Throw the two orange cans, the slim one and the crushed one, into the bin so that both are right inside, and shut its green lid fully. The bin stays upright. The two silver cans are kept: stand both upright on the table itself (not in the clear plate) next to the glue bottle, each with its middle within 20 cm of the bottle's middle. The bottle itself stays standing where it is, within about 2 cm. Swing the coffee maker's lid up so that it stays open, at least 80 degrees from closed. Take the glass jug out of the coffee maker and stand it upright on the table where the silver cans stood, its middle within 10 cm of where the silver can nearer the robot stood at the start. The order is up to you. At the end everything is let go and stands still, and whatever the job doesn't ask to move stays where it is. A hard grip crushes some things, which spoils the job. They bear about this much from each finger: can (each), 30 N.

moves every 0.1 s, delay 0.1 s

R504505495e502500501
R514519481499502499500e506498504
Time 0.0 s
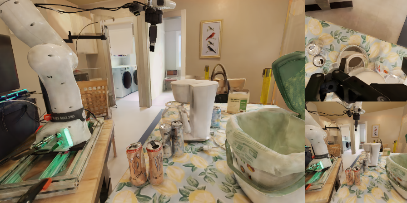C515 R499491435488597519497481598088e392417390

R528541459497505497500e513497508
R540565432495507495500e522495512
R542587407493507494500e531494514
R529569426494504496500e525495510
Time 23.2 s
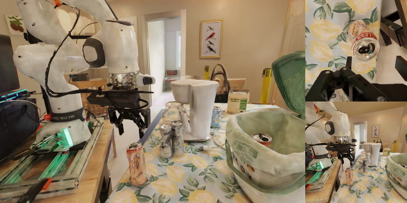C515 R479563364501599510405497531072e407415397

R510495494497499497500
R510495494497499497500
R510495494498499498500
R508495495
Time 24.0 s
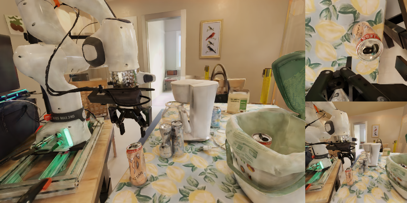C515 R481562363503600508404501529072e406415397

hold
hold
R500502501
R500502501
R500502501
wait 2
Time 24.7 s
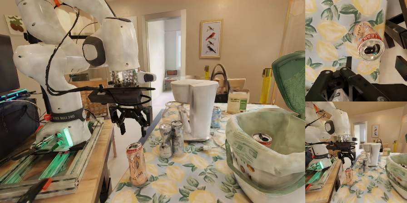C515 R482561362503600508404501529072e407415397

hold
hold
hold
hold
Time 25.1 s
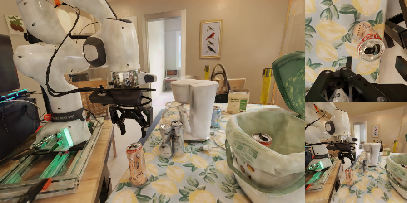C515 R482562362503600508404500529072e407415397

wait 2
R499507500500497500500
R498514500500494500500
R498523500500493500500
R499529498499492499500
R499531497499494499500
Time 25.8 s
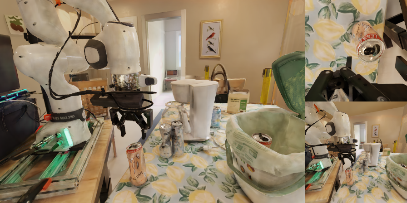C515 R481565363501600509404499527072e411414395

R499531497500496499500
R499527498500497498500
R501524497500498498500
R502520497
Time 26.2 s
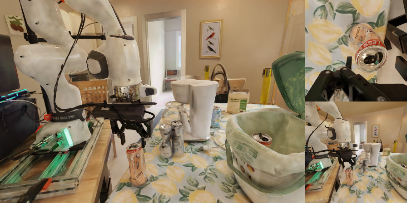C515 R481572363501600509403499524072e420415390

R502517496
R502513496
R502511496
R502507496
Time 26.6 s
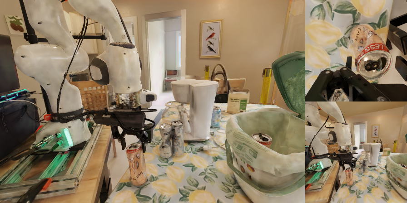C515 R481577364501600509403498524072e427416387

R501504496499498498500
R501502495499498498500
R501501495499498498500
R501501495499498498481
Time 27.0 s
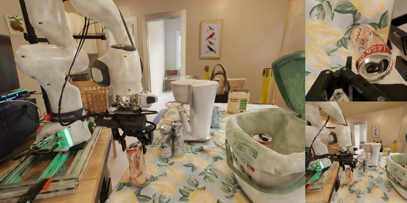C515 R481578364500600509403498524072e429417386

R500501496499498498481
R500501497499499498484
R499501498499499499495
hold
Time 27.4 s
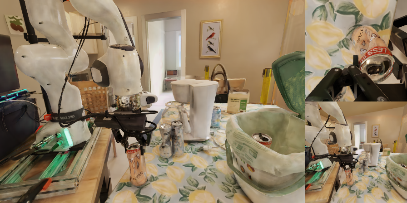C515 R481578363502600509403500523054e429417386

R498500500
R498493500
R498486500
R498475500
R497465501
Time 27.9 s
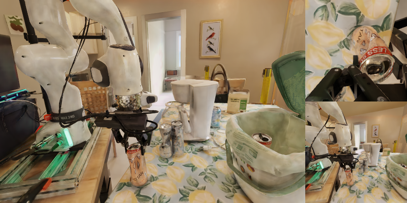C515 R482578362502600508402500521054e428417387

R495452502
R493443501
R492452501500503500500
R490465500499503500500
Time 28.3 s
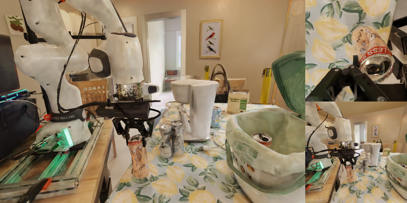C515 R484568362502600509402501520054e418415390

R488480501499503501500
R487490501499503502500
R488495501499503503500
R489495500499503503500
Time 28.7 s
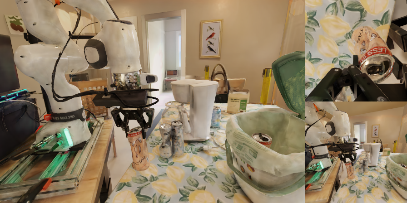C515 R483563363504600509402503520054e409414394

R492495499499502502500
R495495499
R498496500
R499498500
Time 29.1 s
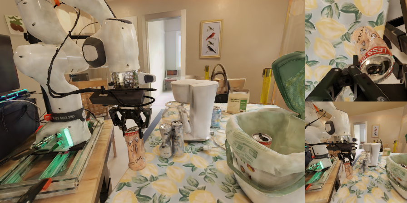C515 R481562362502600508403501522054e407415396

hold
hold
hold
hold
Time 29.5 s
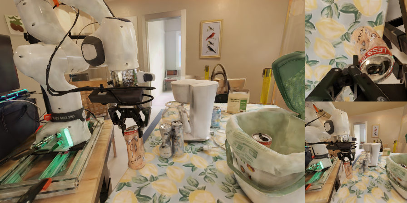C515 R481561363503600508403501522054e405415397

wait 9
R502500500
R503500499
R503499499
R503499499
R502500500
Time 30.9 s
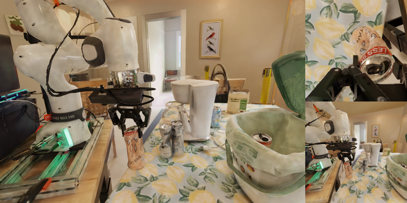C515 R481562363502600508403500522054e406415396

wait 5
R505492499500503500500
R510484498500506500500
R518475497501511500500
R523468497501515500500
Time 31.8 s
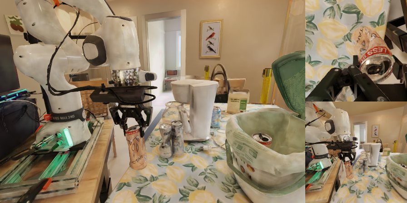C515 R483560362503600508403501524054e406415396

R528464497501518500500
R530463497502519500500
R530464497502520501500
R531466496502520501500
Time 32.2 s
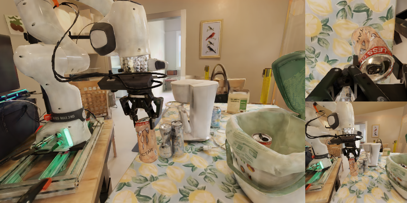C515 R493552360506600507408503538054e406415397

R532468496502520501500
R533470496503520501500
R534473496503519501500
R536475496504519502500
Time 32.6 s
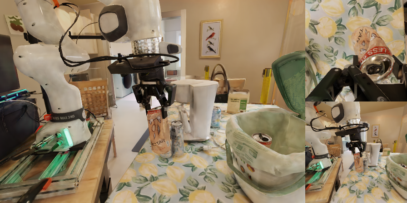C515 R502543358509599506414504552054e406415398

R537477496504519502500
R538478496504519502500
R539479496504519502500
R540479495503519502500
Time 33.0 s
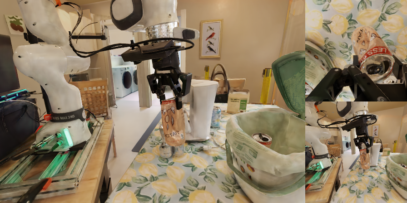C515 R514535356511599505426505567054e412414396

R540480495503519502500
R540480494503518502500
R540481493503518503500
R540482492502517503500
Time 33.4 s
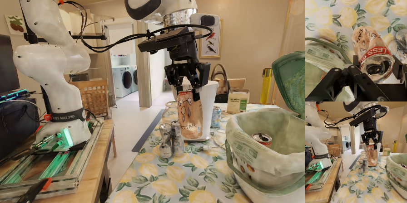C515 R527529355514599505438505578054e418415393

R540483491502517503500
R541484491502517503500
R541485491502517503500
R542485491502517503500
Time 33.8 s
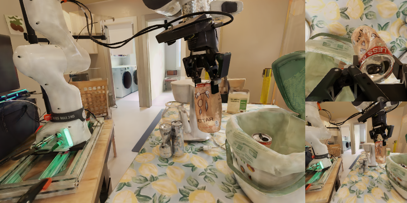C515 R539524353515599504450504587054e426416390

R543487491502517503500
R543488491502517503500
R544489491502517503500
R545491491502516503500
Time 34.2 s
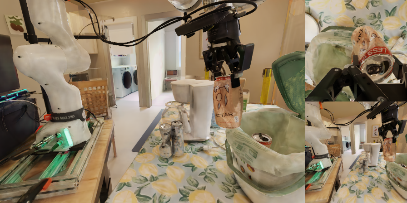C515 R552520351516599503464503593054e434418385

R546493491502516503500
R546495492502516503500
R546500492502516502500
R546503491502516502500
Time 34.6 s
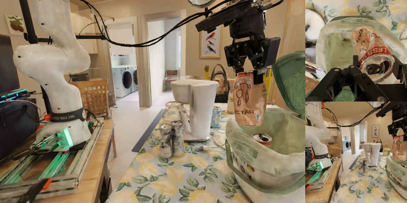C515 R565518348517599501478502598054e444423380

R543512489501516503500
R539519487501516503500
R527529487501515503500
R517537488501515503500
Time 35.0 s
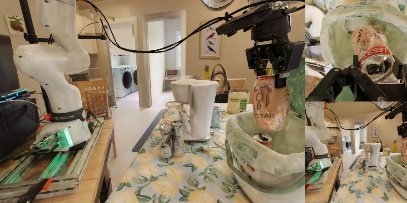C515 R577521345517599500492501600054e454429376

R507541490500513502500
R503542493500511501500
R501542496499507500500
R499543498499505500500
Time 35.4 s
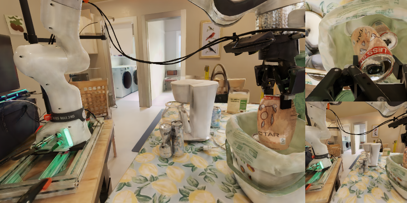C515 R580534343515599501502499600054e461434373

R498543499499504500500
R497544500499503500500
R496544499498503500500
R496544499
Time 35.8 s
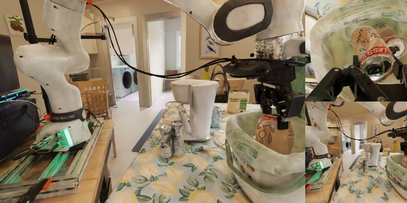C515 R581548342515599501504499600054e465439372

R496541499
R496536500
R497530500
R497518499
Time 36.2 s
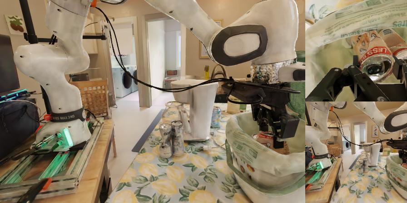C515 R581561343515599500504499600054e469443370

R497513499
R497510498
R497509498
R497510499
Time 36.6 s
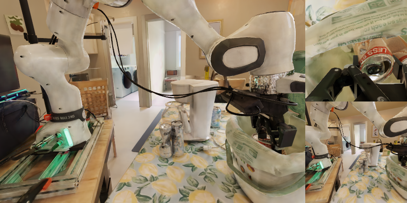C515 R581566343516599500504499600054e471446370

R497510499
R497509499
R497509499
R497508499
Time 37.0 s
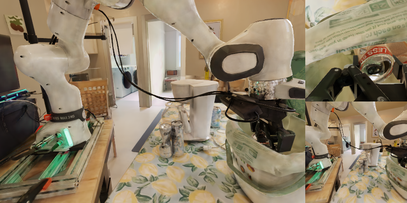C515 R581569343516599500504499600054e472447369

R497505499
R498502498
R498499498499502500512
R498498498499502500512
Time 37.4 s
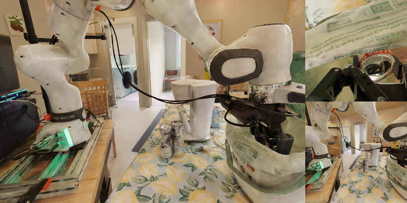C515 R580572343516599500504499600055e472448369

R498497498499502500510
R498498498
R498498499
R498498500
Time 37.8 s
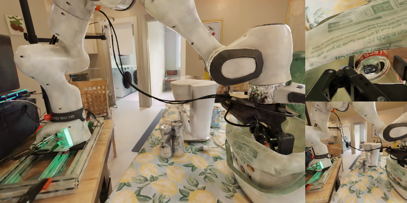C515 R581572342516599500505500600066e472448369

R498498501
R497498501
R497498500
R497498500
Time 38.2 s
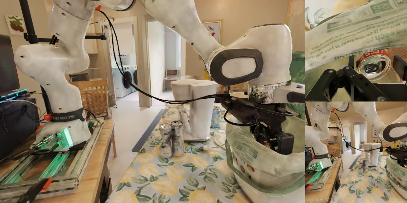C515 R581572342516599499506500600066e472448369

R497498500
R497498501
R497498501
R498499501
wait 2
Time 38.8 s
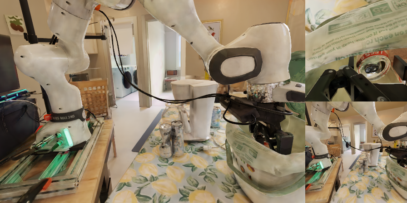C515 R580571342516599499506500600066e472447370

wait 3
R501491500
R501481500
R501466500
R499454500
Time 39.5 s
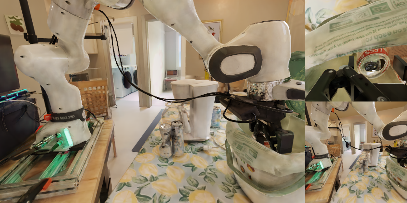C515 R581569342516599498506501600066e471446370

R496447502501499502522
R494443503501499503522
R491445506499491502520
R490448508497483501510
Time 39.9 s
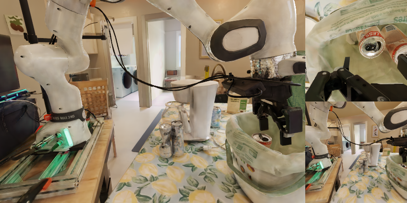C515 R581554341518598497505503600083e467440372

R488453509496476501500
R485456509495473501500
R484457507494472501500
R483456506494471501500
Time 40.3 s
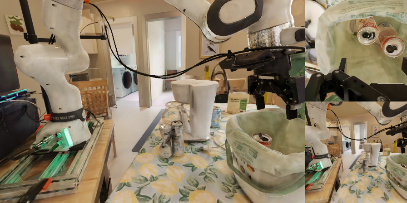C515 R581539343520598495486508599088e460434375

R484456506493471500500
R485456506493470500500
R486456506493470500500
R487457506493470501500
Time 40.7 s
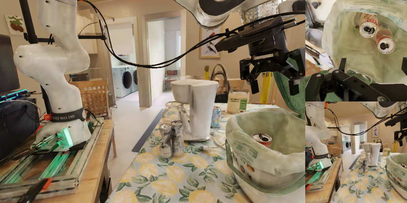C515 R579526344525597493461517590088e453428377

R490457507493470501500
R493458507493470500500
R498459508494471500500
R501460509494471500500
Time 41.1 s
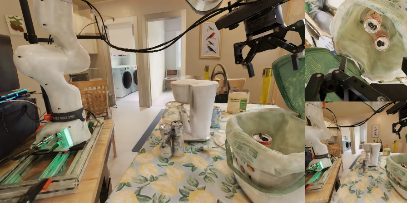C515 R578513346528595491438525574088e447424380

R508462509494471500500
R516464510495470500500
R526470509495470500500
R534476508496470500500
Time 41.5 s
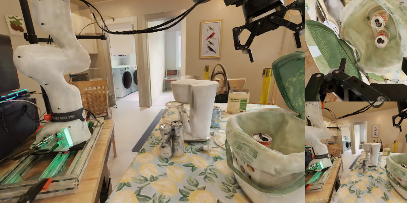C515 R579502348532594490421533552088e444422382

R541486506496470500500
R547496504496470500500
R549507501496471500500
R550514499496471499500
